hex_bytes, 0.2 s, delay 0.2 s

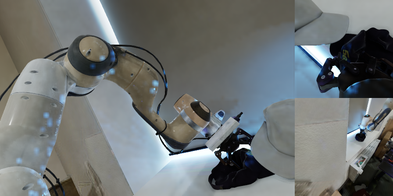R 252 356 739, 38 92 -7, -91 38 17, 88. Camera 401, 2 -3 100, 90 44 0

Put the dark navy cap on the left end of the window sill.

8037FF8008027FA8069EF
